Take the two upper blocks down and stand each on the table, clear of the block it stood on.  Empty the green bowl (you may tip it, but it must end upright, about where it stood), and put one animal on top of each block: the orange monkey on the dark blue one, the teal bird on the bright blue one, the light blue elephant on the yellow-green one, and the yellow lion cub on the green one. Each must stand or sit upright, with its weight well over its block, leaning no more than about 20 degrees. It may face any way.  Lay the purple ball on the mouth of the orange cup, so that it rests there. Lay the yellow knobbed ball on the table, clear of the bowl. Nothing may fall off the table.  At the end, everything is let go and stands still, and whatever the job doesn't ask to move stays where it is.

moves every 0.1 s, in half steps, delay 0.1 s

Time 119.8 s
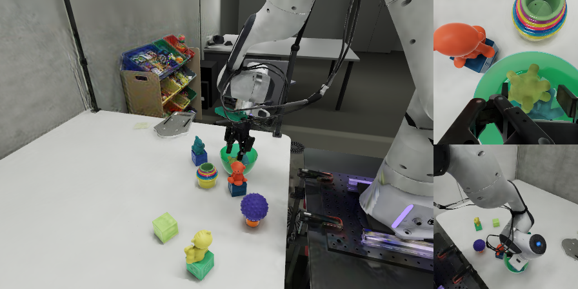C534 R518645442478593470440511579065e567489400

R496518493
R496516493
R496516493
R495518494
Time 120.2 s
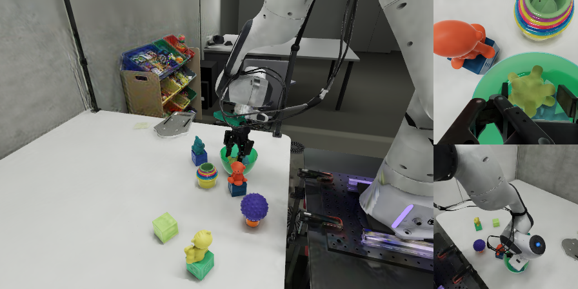C534 R518647441479593470439512578065e565492401

R495520494
R496516496
R496510498
R497504500
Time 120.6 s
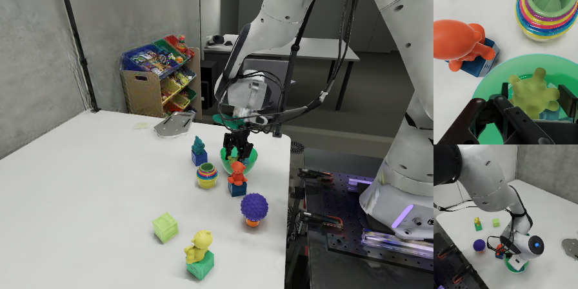C534 R517650440480593470440513579065e564493401

hold
hold
hold
hold
R499500499499502499460
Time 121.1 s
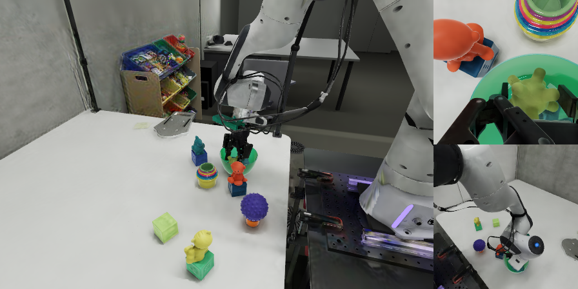C534 R517650440480593470440512579065e564494401

R499500499499502499460
R499500499499500499460
R501502499500500500460
R501502499500500500460
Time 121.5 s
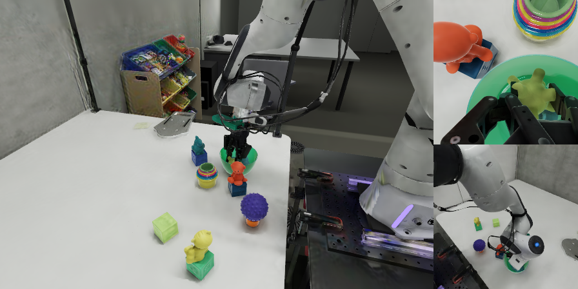C534 R517650440479593470440513579044e564494401

R503502497499500499460
R501490499499500499460
R501478499
R501454499
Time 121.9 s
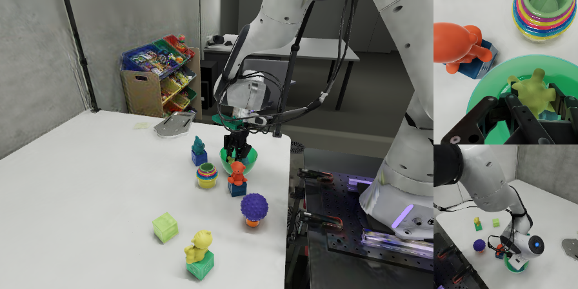C534 R517650440479593470441513580044e564493401

R501430499
R502402496
R506384492
R512404486
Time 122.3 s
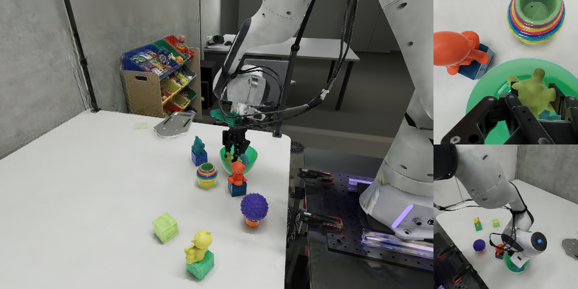C534 R514642442479593471441512580044e566490399

R518432481
R522460480
R522478480
R522484483
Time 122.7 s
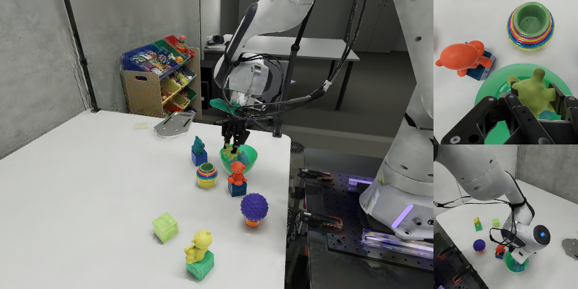C534 R514636442478593471441512580045e569485397

R518482484
R513482488
R506482492
R503488494
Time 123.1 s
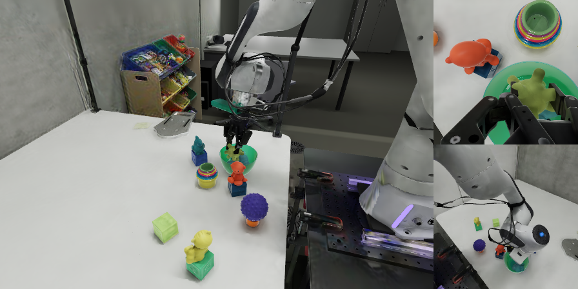C534 R517634440480593469441513579045e570484396

R501494499
hold
R500504503
R500504503
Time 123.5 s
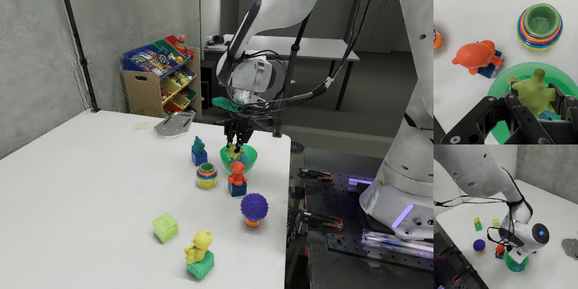C534 R517633440480593469440513579045e571482394

R499504501
R497504503
R497504503
R497504503
R497504503
R497504503
R504480516506496500490
R507454529510492499490
R514446547517488498490
R516442562521484499490
R521454573526482498490
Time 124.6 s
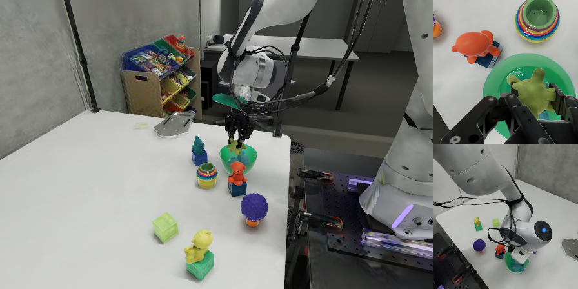C534 R519628445483595474436510576044e572481394

R526470582528478498490
R526482585530478497490
R526492587530474497490
R526496590531472499490
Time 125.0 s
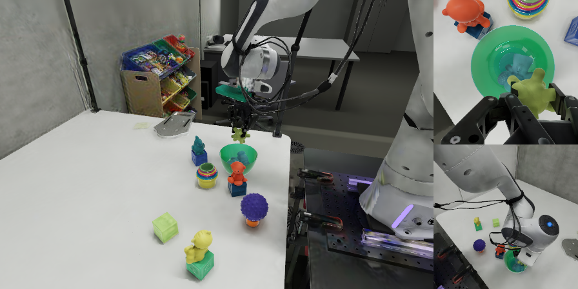C534 R525624459488598487429501570045e574479393

R526510596533470497490
R526526599534468496490
R522532586531470496490
R519554577531470496490
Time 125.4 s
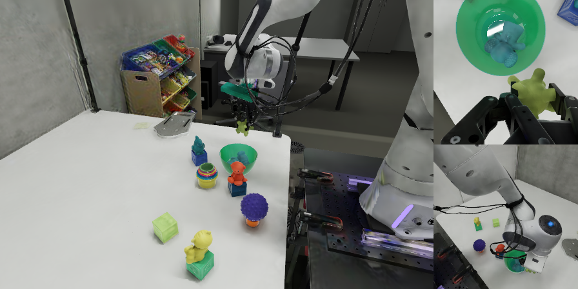C534 R529625469491600499422493562045e572481394

R515570573533470494490
R513572564530470494490
R509584557529472496490
R505586550527474497490
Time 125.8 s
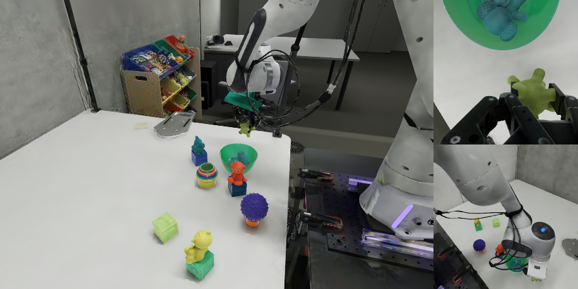C534 R532634477494599513414488550045e568487398

R504584545523476498490
R500570538518482499490
R497560532514486501490
R493548525510490502490
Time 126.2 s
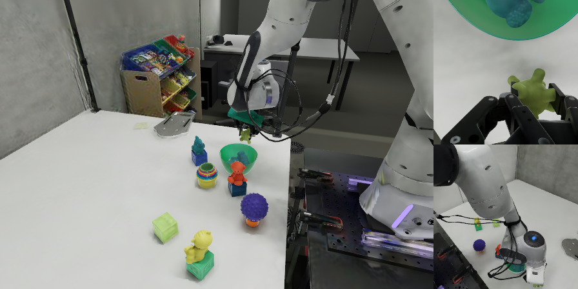C534 R533645481494598521410486542045e565494404

R494542520507492502490
R494536517506494503490
R494530517504494502490
R495528515504494502490
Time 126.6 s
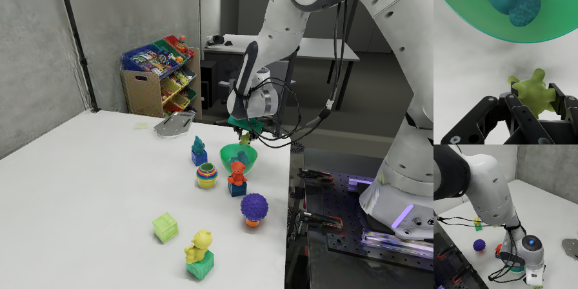C534 R533650482494597522410485541045e563499407

R496526517504494502490
R495526515506494503490
R497524514506494503490
R497520514504494502490
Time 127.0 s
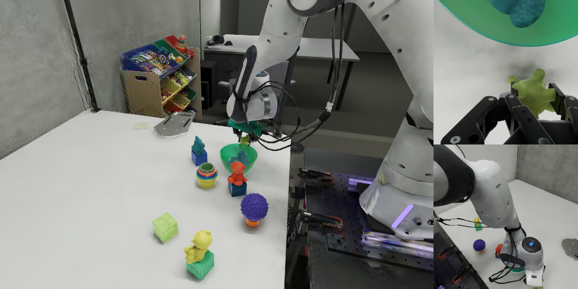C534 R533653482494597523410485540045e563501408

R498514513504496502490
R497508514504496502490
R497506511504496502490
R497506511504496502490
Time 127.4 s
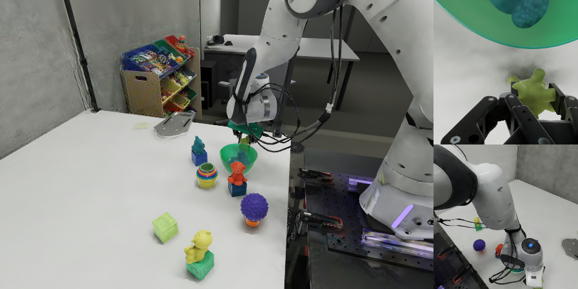C534 R533654483494597523409485540045e563502409

R498506510
R498506510
R500506506
R498502504
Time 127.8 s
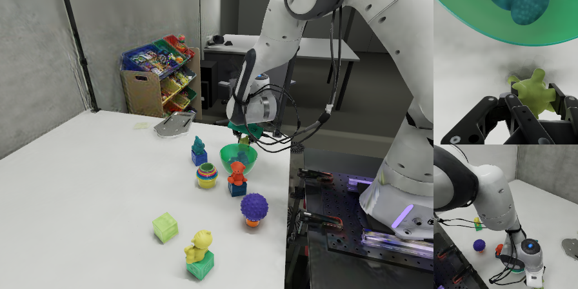C534 R533654484493597524409484538045e563503409

hold
hold
hold
hold
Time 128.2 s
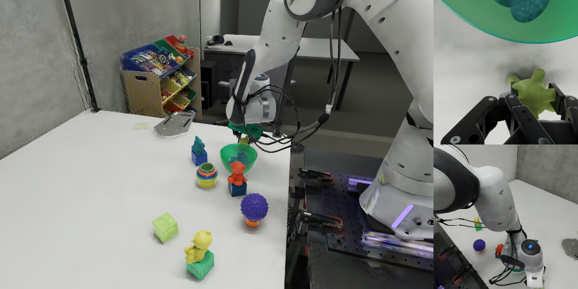C534 R532654484493597525409484538045e563503410

hold
hold
R501498499500500500540
R501498499500500500540
R501498499500500500540
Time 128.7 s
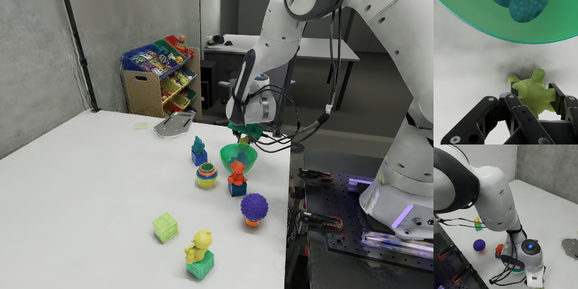C534 R532654484493597525409484538051e563503410

R501498499500500500534
R503482494500500500525
R505468490500500500517
R504430480496504504505
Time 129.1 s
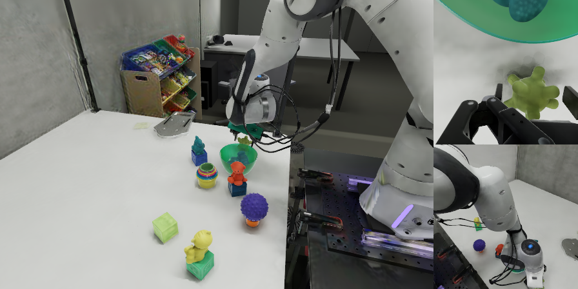C534 R532653484492597525409483538085e564501409

R506396468491508508500
R504380445484520518491
R502376425475528526494
R497402402470532530490
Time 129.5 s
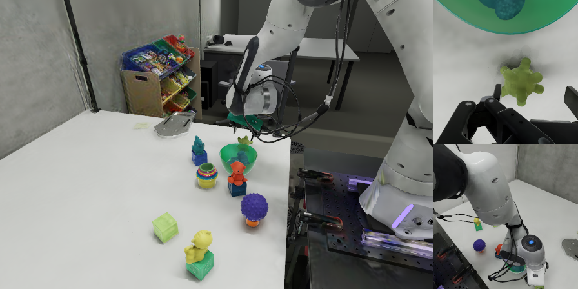C534 R530640481485597522414477546075e570492407

R496428389470532530495
R501454401475526523500
R500474400478522520495
R497486399479522522495
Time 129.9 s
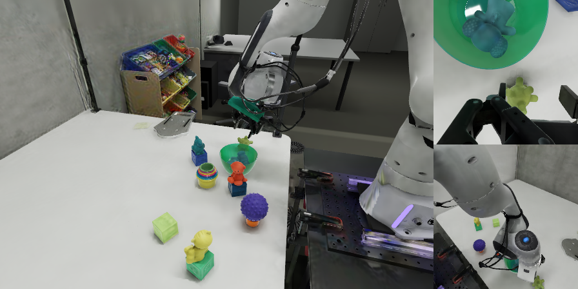C534 R528634469476596514425472560069e580484407

R493502401479526525490
R497510411481524523494
R499518428484522521500e597538588
R501532448485518516494
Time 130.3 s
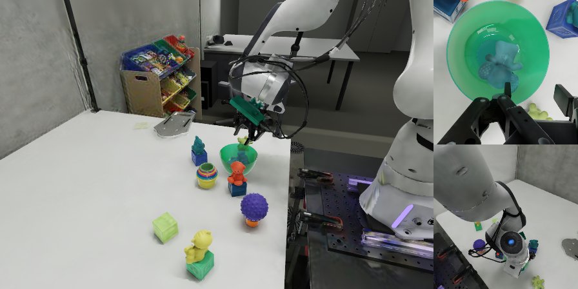C534 R526633455464593509438469572058e594486416

R499542463487516515494e600590609
R496546471487514512500
R494544476488512511500
R490538480490508509500e557582565
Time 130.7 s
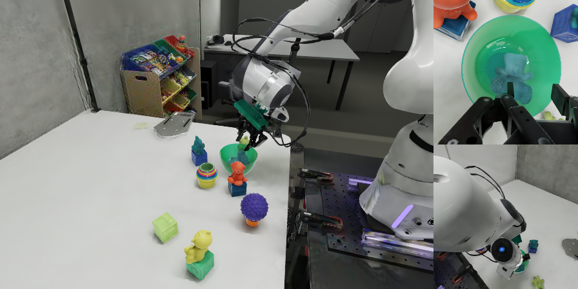C534 R527637451460591507445470578053e605493426

R487532482493506510500
R485528487494506508500
R485528489494506508500e531556534
R486526491495506507500e523548528
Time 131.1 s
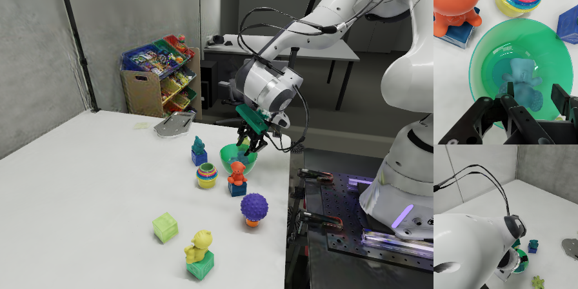C534 R526641449457590505448470580053e612502433

R488520492497506506500
R489512491496506504500
R490508493496506504500
R492504494497506503500
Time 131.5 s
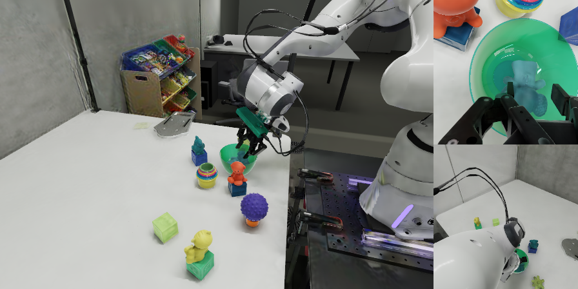C534 R525643448455589505449470580053e614506435

R493504495
R493504495
R496504493e493498498
R499504493
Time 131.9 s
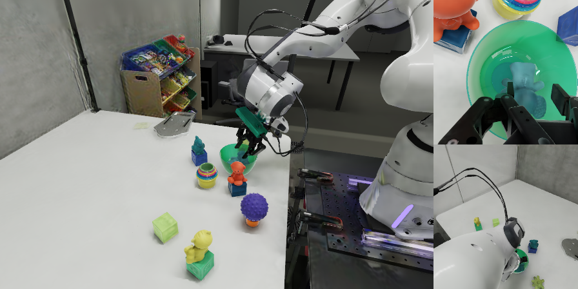C534 R524643449454589505451470581053e615507436

R503504494
R507504496
R507504499
R504502502
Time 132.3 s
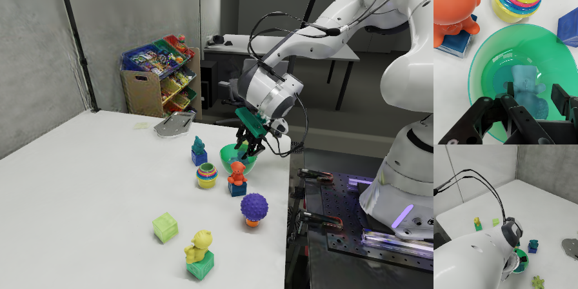C534 R524644448454589505451470582053e615508436

hold
hold
R499496501
R500494503
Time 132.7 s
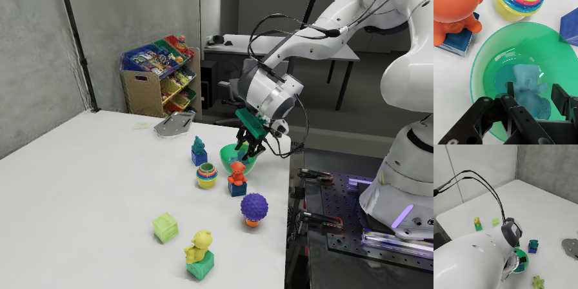C534 R524644447454589505451471582053e614507436

R500496503
R501496501
hold
hold
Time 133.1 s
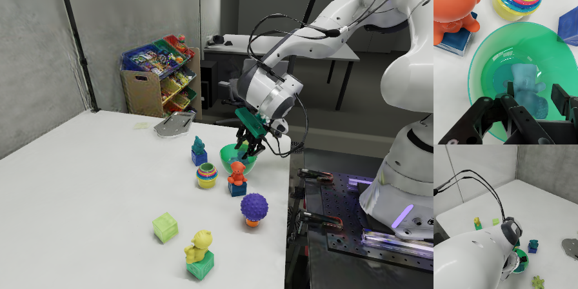C534 R524643448455589506451470582053e614507435

hold
hold
hold
hold
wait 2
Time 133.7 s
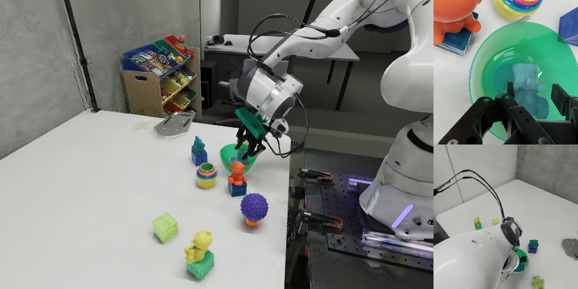C534 R524643448455589505451470582053e613507435

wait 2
R492518500499506499500
R482536498499512496500
R475550499500512497500
R467558503500510497500
R466560507501506499500e459562521
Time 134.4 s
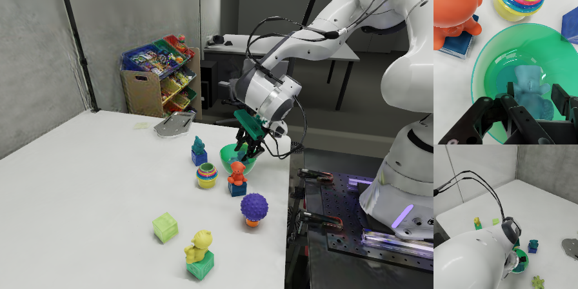C534 R523646446456590505453472584053e611509436

R475550512e464548514
R478544512
R480536510
R478534509
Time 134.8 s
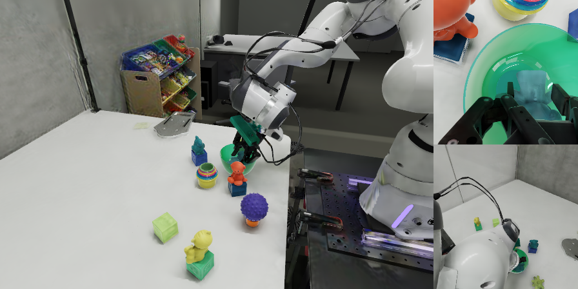C534 R521651447457590506454472584053e607512437

R480536510
R480538508e478538509
R481540506e477538508
R481538503
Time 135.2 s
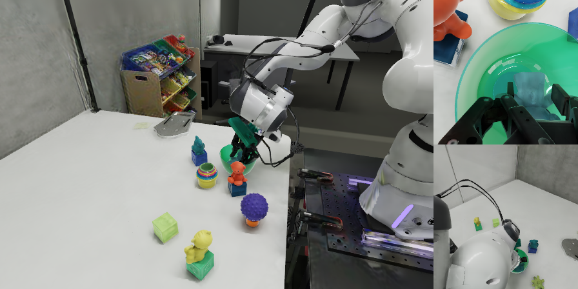C534 R520654448457590507454472584053e605514437

R483530499
R484524501
R486522502
R489520502
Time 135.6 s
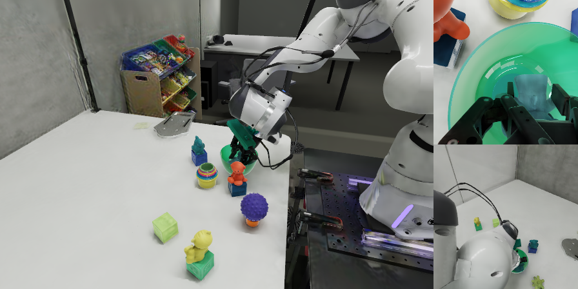C534 R519655448457590507454472584053e603515437

R489520502
R490520501
R493516501
R496508501
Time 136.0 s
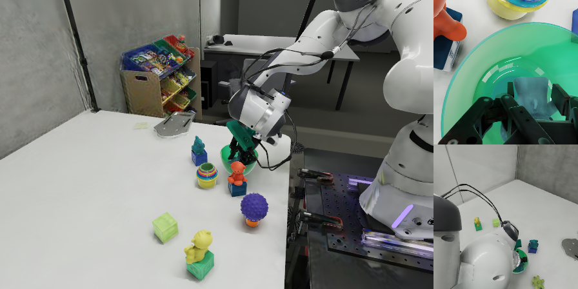C534 R518657448456590506455472585053e603517438

hold
R503498503
R503496503
R503496500
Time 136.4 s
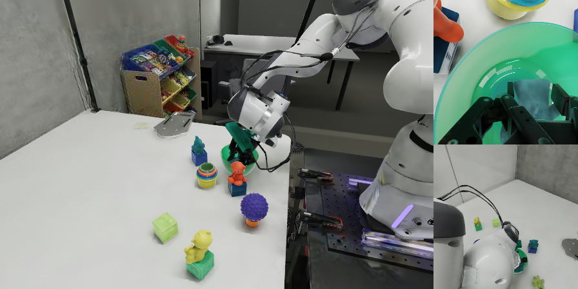C534 R517658448456590507455472585053e602519438

R503496500
R501496499
R501496499
R501496499
R501496499
R501496499
R503492497
R506486497
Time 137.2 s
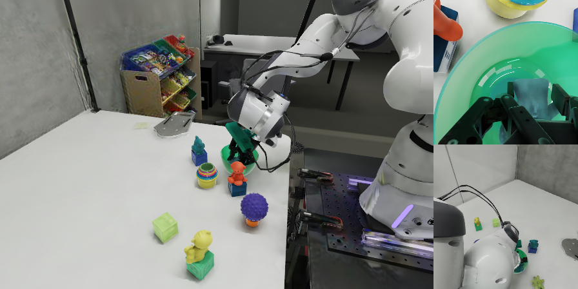C534 R517658448456590507455471585053e602519438

R506488497
R507488496
R507490496
R507490496
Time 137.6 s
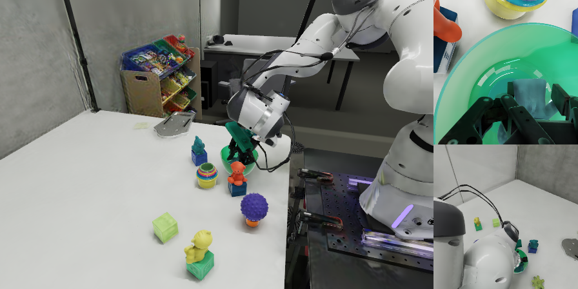C534 R517657449456590507455471584053e602518438

R507490496500500500460
R507492496500500500460
R507492496500500500460
R506494497500500500460e499486496
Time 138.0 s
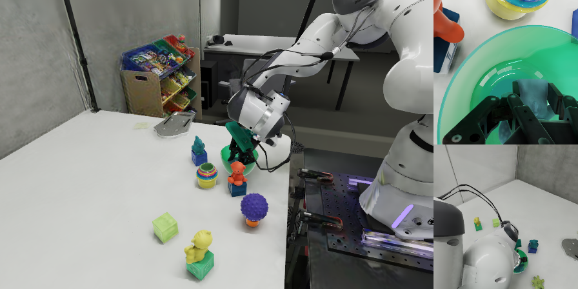C534 R518657448457590508455471584036e603518438

R503496500500500500464e497488494
R500498500499500501464
R500490500497502500464
R499480501
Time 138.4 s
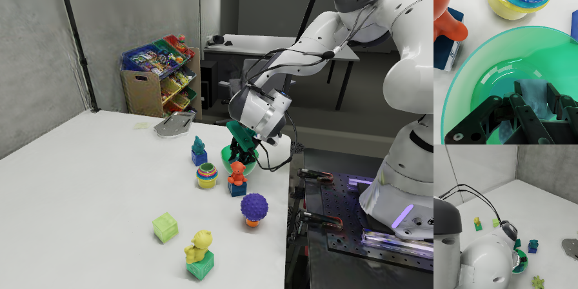C534 R518656448456590508454470584036e603516438

R499456501
R497436500
R497416497
R497402494
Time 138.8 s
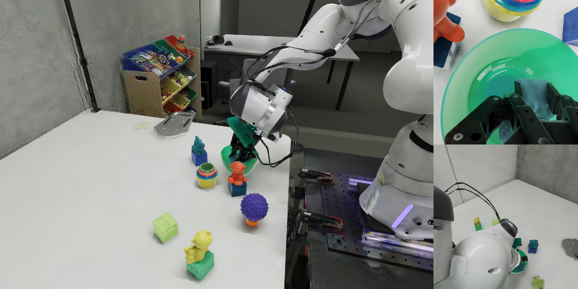C534 R518648449456590508454470584036e603508434

R499424493
R500450492
R500476492
R498494491
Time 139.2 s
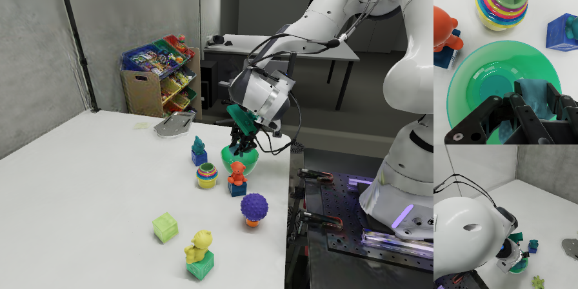C534 R519640449457590508454471584036e602499430

R495500494
R490502498
R492500500
R491500502
